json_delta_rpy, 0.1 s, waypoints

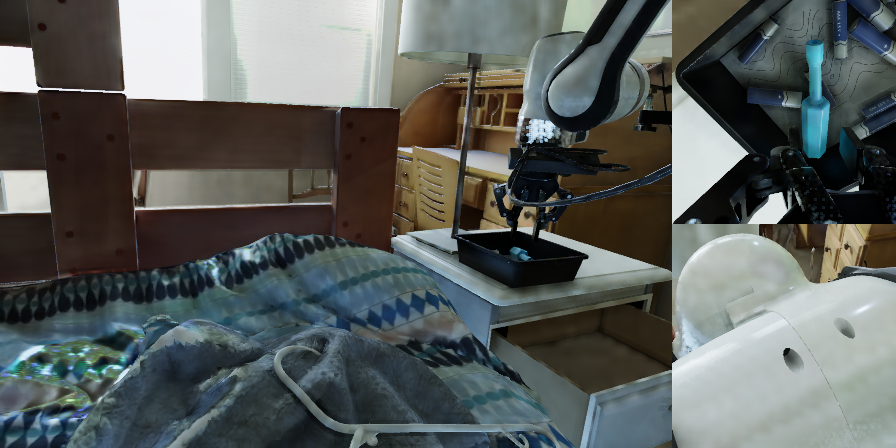R 556 -188 141, 6 -13 -99, 88 48 -1, 35. Camera 280 671 359, 63 -73 -25, -75 -66 4

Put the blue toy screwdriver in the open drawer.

{"arm": {"position": {"x": 6.7, "y": -7.7, "z": -34.9}, "rotation": {"roll": 0.1, "pitch": -0.7, "yaw": 3.1}, "grip": 0.39}}
